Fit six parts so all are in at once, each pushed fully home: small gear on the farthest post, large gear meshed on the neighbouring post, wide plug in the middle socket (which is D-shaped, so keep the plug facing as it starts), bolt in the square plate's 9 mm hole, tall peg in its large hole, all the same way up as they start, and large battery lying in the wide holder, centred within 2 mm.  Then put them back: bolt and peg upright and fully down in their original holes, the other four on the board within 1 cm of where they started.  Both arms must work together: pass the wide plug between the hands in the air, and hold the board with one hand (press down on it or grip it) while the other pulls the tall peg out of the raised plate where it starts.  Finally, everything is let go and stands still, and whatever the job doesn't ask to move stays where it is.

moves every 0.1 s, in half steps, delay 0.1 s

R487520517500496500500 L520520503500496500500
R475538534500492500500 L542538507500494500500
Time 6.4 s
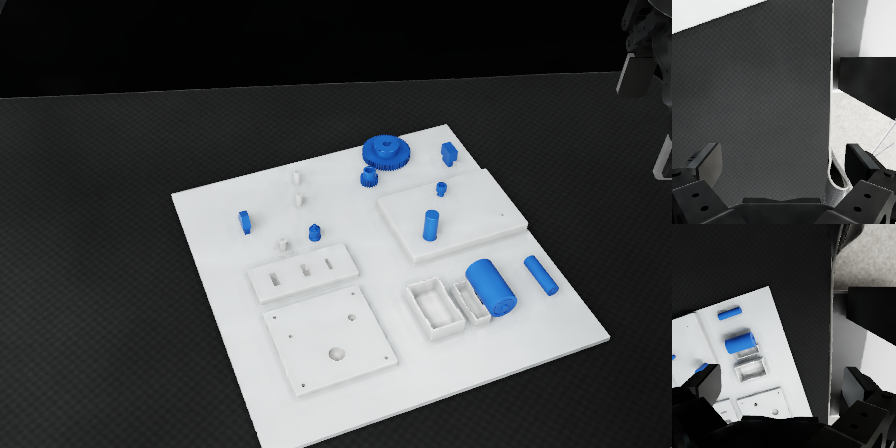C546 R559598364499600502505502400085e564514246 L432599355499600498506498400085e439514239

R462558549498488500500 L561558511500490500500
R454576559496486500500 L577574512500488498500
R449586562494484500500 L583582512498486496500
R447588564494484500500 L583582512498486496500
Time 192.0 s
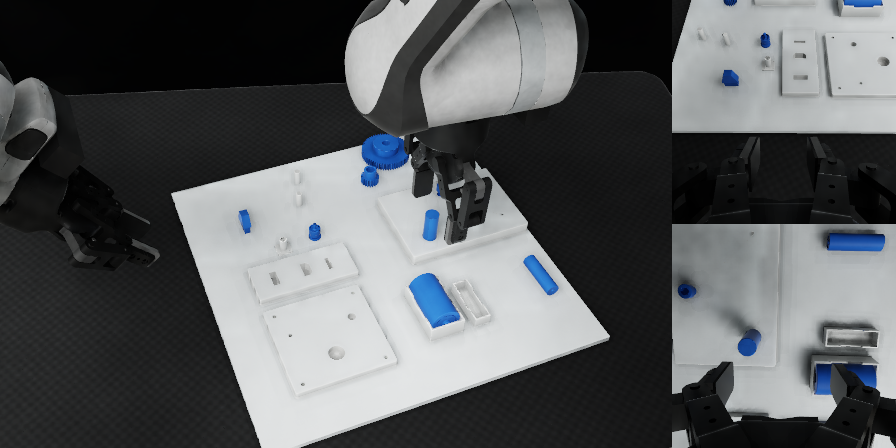C546 R529656398500600498539499408072e553515318 L453651387561576524536500407034e429511304

R495524427
R493520437
R493510459
R494510467
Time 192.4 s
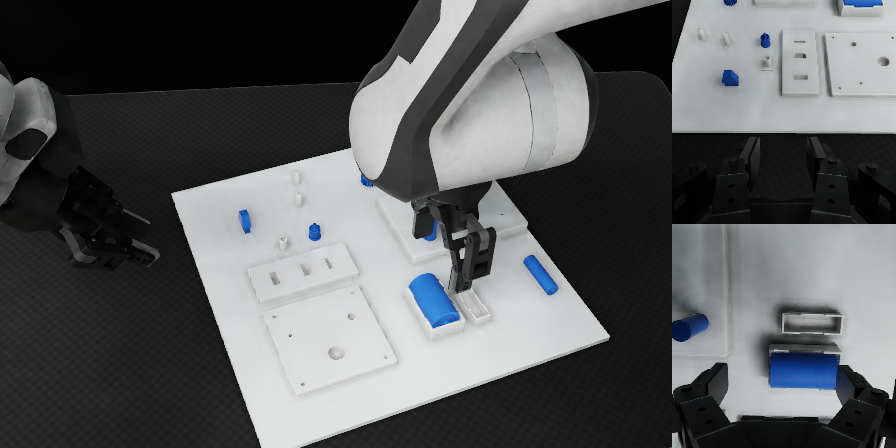C546 R529661387500600498539499408076e552513315 L453651387561576524536500407034e429511304

R494510475
R493510481
R493514487
R493518491
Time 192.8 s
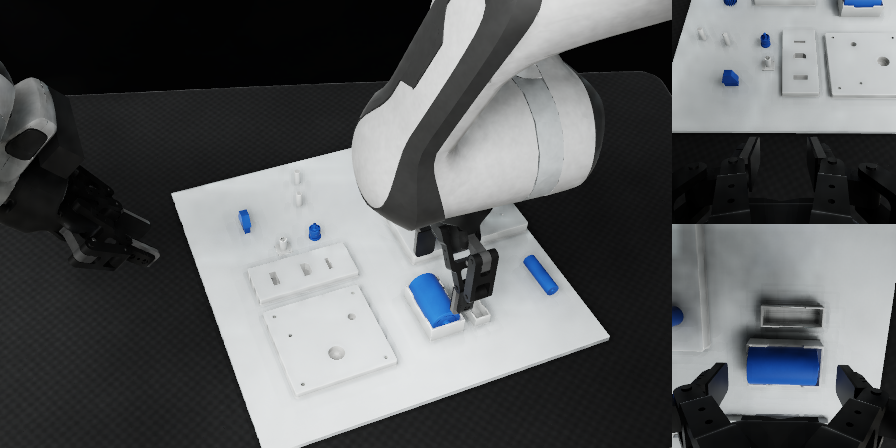C546 R529663383500600499539499408076e552513314 L453651387561576524536500407034e429511304

R492516495
R492520499
R490524503
R490524505
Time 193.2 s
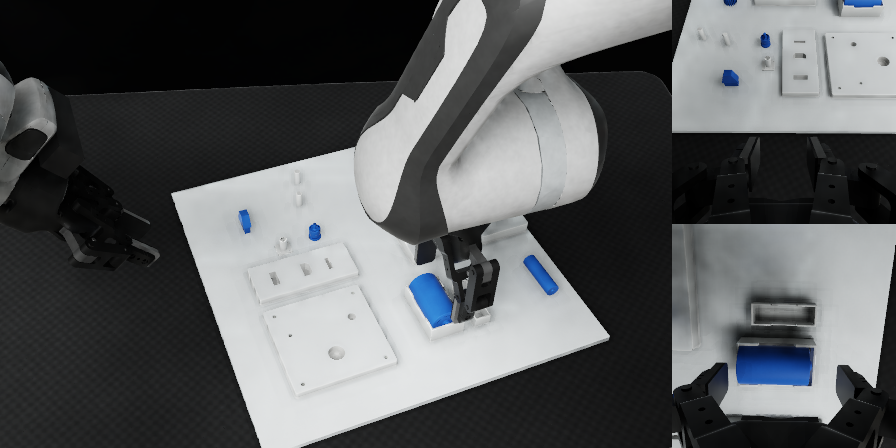C546 R529664381500600499538499408076e552513314 L453651387561576524536500407034e429511304

R489528507
R491532509
R491532509
R491530509
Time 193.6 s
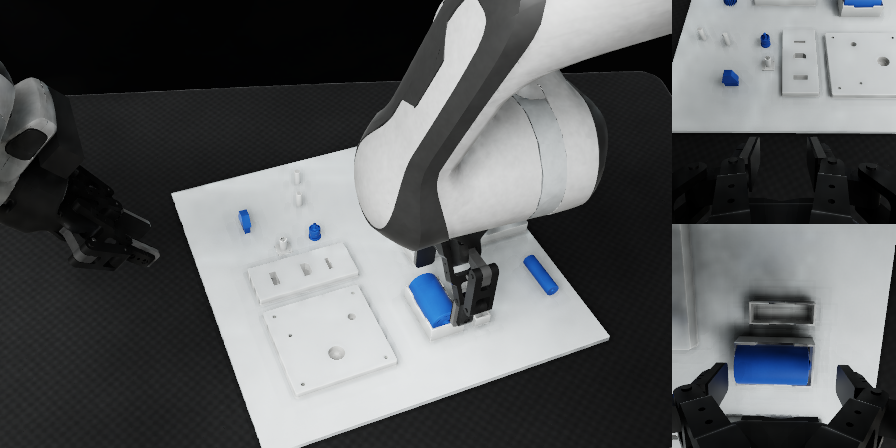C546 R529664381499600500538500408076e552513314 L453651387561576524536500407034e429511304

R491528509
R491524511
R491522511
R493520512
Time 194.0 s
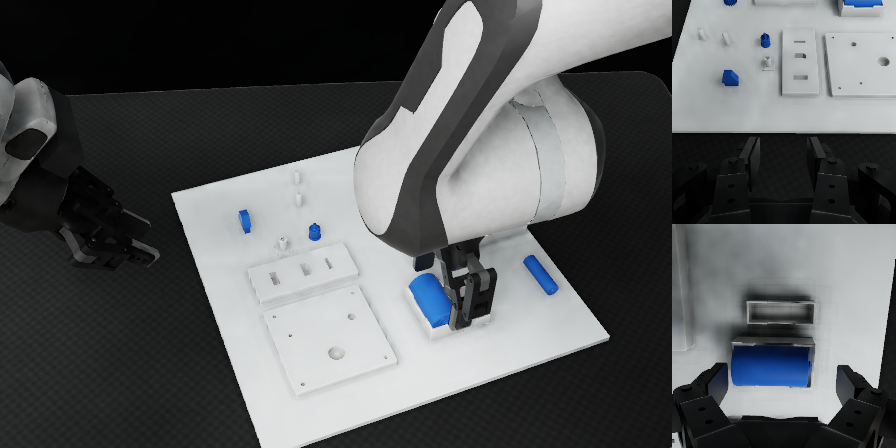C546 R528666380500600500538500407076e552514316 L453651387561576524536500407034e429511304

R497516512
R499510512
R501502510
R502498506
